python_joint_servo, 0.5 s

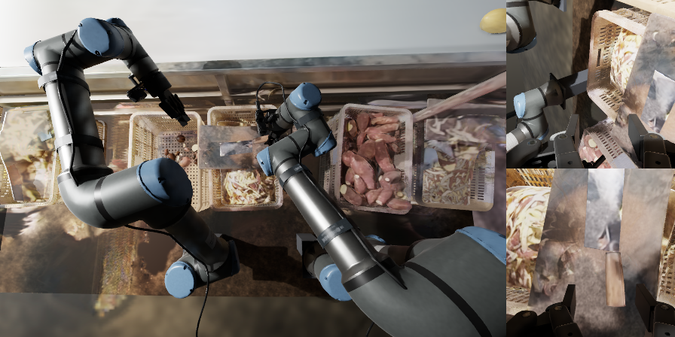R joints -61 -107 -104 -53 109 -71, 535 -27 417, -7 33 -94, 98 19 -1, 56. L joints -70 -132 -49 -143 78 -86, 562 271 527, -66 -46 -59, 60 13 -79, 46. Camera 308 3 1171, 12 3 -99, 0 -100 -3
right.servo_j([-1.059, -1.862, -1.811, -0.932, 1.905, -1.242])
right.gripper.move(0.056)
left.servo_j([-1.230, -2.299, -0.851, -2.490, 1.360, -1.504])
left.gripper.move(0.046)

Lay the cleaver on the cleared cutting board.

right.servo_j([-1.100, -1.755, -1.773, -1.089, 1.910, -1.285])
